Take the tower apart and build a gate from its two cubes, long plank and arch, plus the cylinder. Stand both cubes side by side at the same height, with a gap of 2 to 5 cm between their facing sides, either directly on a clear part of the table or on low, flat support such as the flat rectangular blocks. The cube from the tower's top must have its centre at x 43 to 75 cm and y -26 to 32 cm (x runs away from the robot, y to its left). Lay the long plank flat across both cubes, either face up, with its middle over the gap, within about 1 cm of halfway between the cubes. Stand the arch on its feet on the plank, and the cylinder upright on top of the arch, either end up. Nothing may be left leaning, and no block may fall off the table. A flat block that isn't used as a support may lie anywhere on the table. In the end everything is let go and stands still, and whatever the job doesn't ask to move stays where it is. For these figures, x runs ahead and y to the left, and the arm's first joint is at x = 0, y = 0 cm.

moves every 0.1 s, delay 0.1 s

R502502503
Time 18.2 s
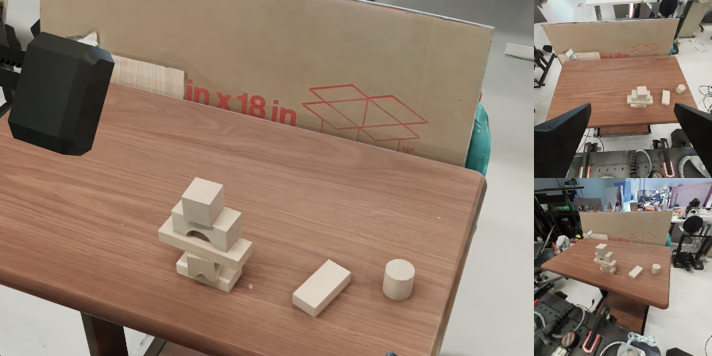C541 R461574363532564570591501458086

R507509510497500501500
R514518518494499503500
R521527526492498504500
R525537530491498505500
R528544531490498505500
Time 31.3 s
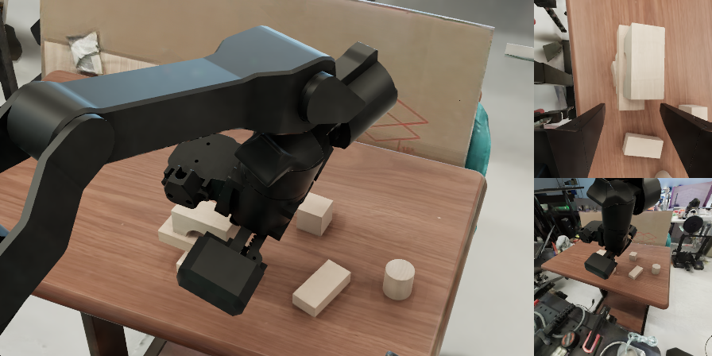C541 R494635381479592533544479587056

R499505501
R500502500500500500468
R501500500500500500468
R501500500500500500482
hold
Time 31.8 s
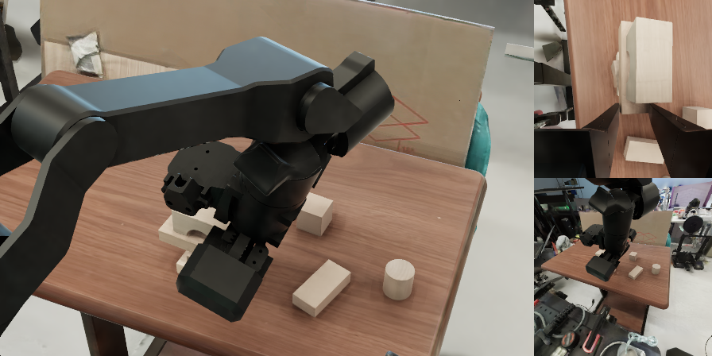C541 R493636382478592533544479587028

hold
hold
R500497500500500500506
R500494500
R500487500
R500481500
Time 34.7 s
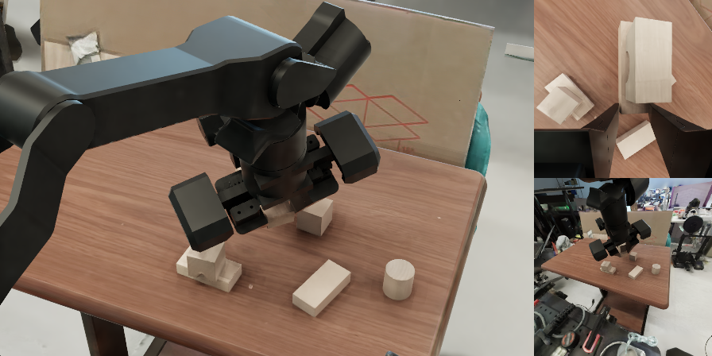C541 R503634393510592538594479527028

R504502503501520500500
R503501503501520501500
R504501503500520501500
R503502504500519501500
R504502503500520501500
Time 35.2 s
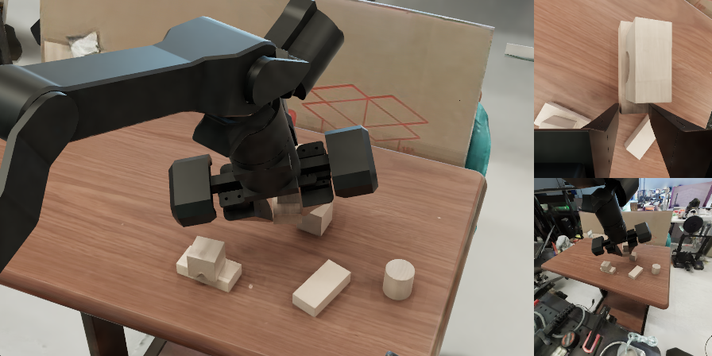C541 R505635394522592533598479494028

R504503502500520500500
R503502503501520500500
R503503502501519501500
R504502503501519501500
R502501501500512500500
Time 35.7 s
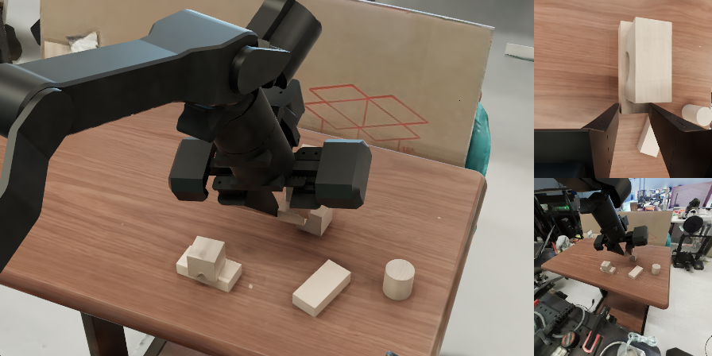C541 R506637396530592525591479465028

R503501501500507500500
R502503502499505500500
R503502503500505500500
R503503503500506500500
R502501502500504500500
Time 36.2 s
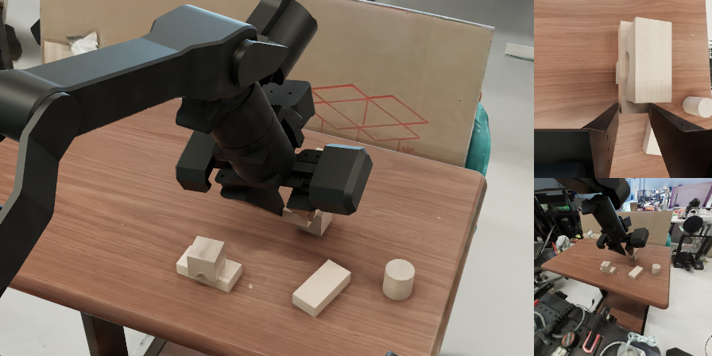C541 R507638397533592521587479456028

R502501501
R501502501
R502503502
R502503501
hold
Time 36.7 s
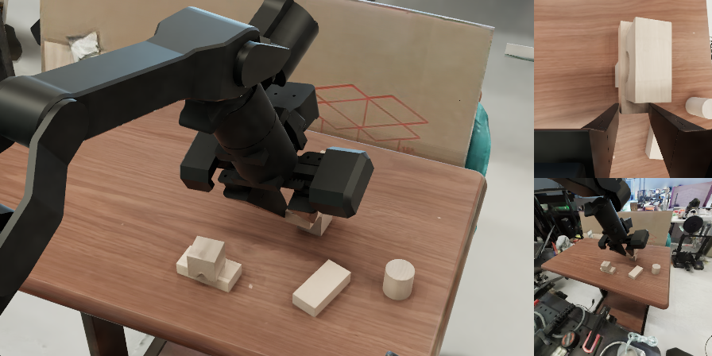C541 R508639397534592520586479453028

hold
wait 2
R500501500500499500500
R501502499
R500503499500499500520
R501500499500499500520
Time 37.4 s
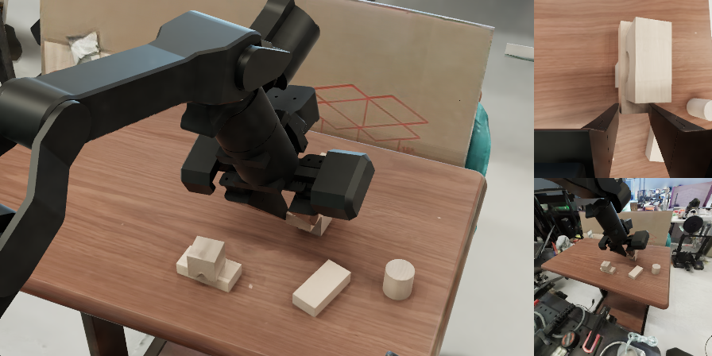C541 R508640397534592520586478454043

R500500500500500500513
hold
hold
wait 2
R498489497500500500507
R494479494500500500507
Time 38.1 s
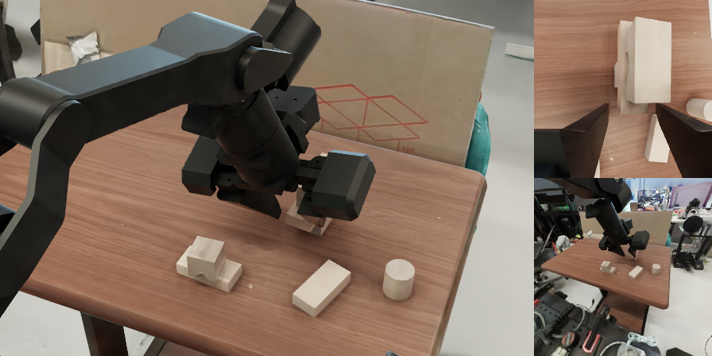C541 R508639397533592520587479455050

R492478490500500500505
R490483488
R493492492
R498497497
hold
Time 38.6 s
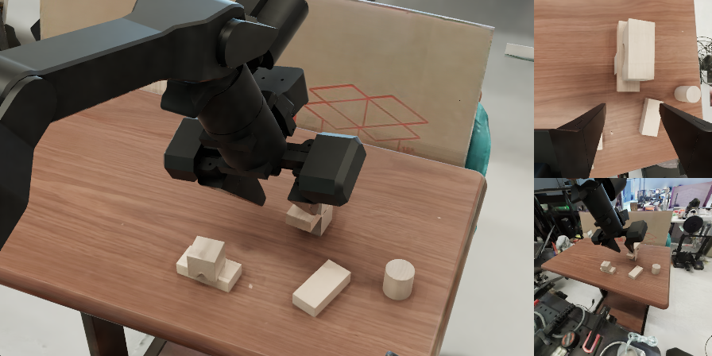C541 R505631393533592520587479455055

hold
R497499500501499500500
R490501498501497502500
R481502495502495504500
R473504492502493505500
R468506490503492506500
